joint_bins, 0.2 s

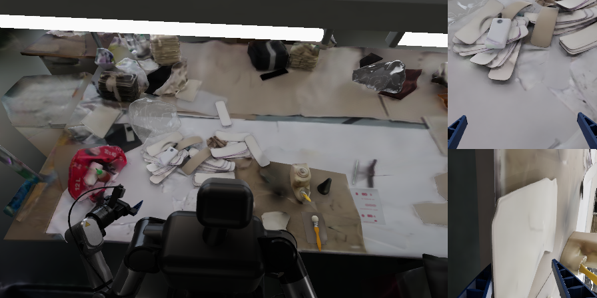R joints 57 -33 13 -96 167 34 6, 96 -327 44, 85 8 -52, 51 5 86, 53. L joints 29 25 55 -124 -87 -78 -39, 248 416 259, 77 -30 -57, -37 -93 -1, 101. Camera -192 -34 1362, 56 2 -83, 6 -100 1

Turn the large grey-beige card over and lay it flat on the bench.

138 115 132 111 104 140 110 132 128 128 128 128 128 128 128 255
